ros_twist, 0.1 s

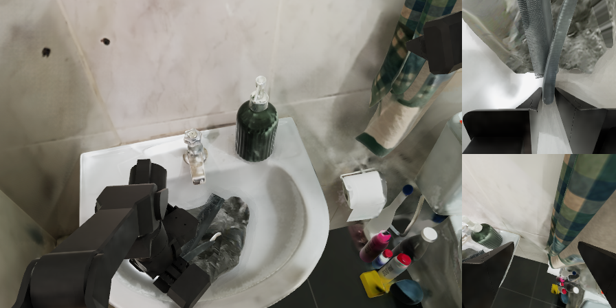R 351 -314 264, 73 -1 -69, -1 -100 -1, 86. L 328 161 -59, -9 2 -100, -91 -40 7, 14. Camera 131 131 579, 48 -26 -84, -47 -88 0

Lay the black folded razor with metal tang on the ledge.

right_twist: {linear: {x: 0.000, y: 0.000, z: 0.000}, angular: {x: 0.00, y: 0.00, z: 0.00}}
right_gripper: {position: 0.086}
left_twist: {linear: {x: 0.000, y: 0.000, z: 0.000}, angular: {x: 0.00, y: 0.00, z: 0.00}}
left_gripper: {position: 0.005}
